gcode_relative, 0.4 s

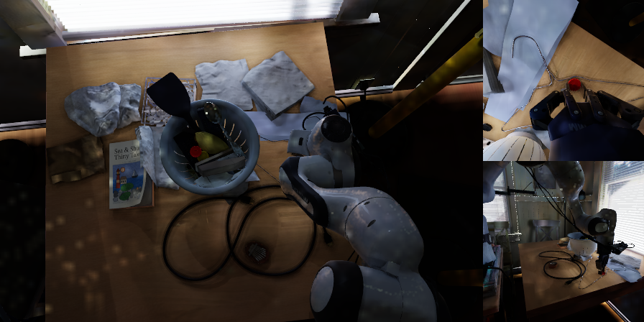R 605 -216 12, 0 1 -100, -91 -42 0, 31. Camera 343 34 1265, 24 -4 -97, -16 -99 0

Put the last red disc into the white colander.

G91 G1 X2.7 Y14.6 Z85.6 A0.1 B0.1 C0.0 S0.3
